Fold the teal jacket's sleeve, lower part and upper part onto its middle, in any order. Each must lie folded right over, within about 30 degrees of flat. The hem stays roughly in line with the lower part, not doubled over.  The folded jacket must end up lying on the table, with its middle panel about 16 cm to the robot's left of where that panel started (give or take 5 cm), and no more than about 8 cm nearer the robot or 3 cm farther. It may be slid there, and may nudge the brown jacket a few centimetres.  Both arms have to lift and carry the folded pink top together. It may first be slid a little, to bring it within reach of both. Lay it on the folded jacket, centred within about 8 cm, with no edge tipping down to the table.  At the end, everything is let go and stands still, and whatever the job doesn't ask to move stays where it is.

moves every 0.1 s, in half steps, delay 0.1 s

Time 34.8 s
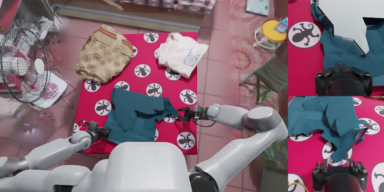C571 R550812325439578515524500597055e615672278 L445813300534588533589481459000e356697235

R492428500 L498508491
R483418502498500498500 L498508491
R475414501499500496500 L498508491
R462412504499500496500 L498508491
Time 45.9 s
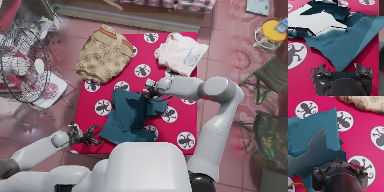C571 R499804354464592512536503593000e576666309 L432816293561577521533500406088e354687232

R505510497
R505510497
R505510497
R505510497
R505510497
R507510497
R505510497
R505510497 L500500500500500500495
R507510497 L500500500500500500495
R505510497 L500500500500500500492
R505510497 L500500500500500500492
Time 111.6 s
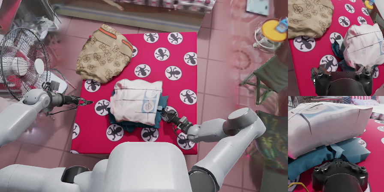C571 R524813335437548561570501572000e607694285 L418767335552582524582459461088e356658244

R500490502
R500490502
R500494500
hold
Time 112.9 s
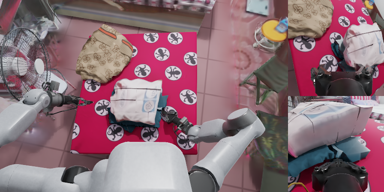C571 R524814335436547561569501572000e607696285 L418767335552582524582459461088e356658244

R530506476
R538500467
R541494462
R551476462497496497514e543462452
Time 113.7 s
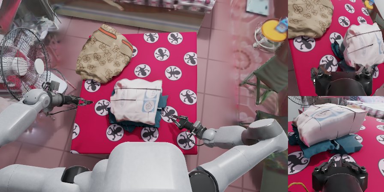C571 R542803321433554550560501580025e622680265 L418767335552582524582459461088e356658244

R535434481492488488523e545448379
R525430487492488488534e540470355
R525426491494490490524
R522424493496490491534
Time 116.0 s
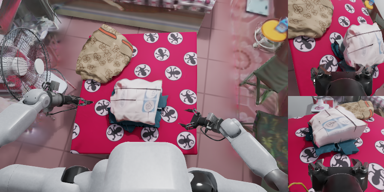C571 R552781315435567535548500588087e629684215 L418767335552582524582459461088e356658244

hold
hold
hold
hold
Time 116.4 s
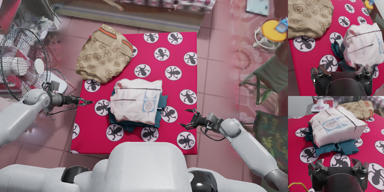C571 R552781315435567535548500588087e629684215 L418767335552582524582459461088e356658244

done
